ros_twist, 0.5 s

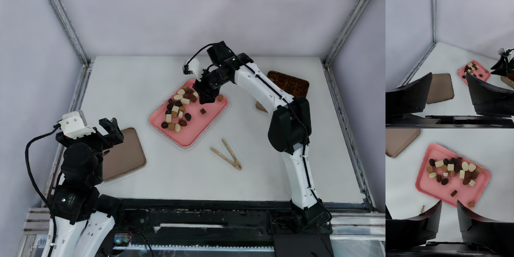R 434 20 147, 15 63 -77, 97 -22 1, 36. L 213 324 296, 97 22 -7, 23 -95 21, 90. Camera -178 35 946, 51 2 -86, 2 -100 -1

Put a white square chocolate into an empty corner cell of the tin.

right_twist: {linear: {x: -0.032, y: 0.105, z: -0.114}, angular: {x: -0.01, y: 0.01, z: 0.06}}
right_gripper: {position: 0.030}
left_twist: {linear: {x: 0.000, y: 0.000, z: 0.000}, angular: {x: 0.00, y: 0.00, z: 0.00}}
left_gripper: {position: 0.090}
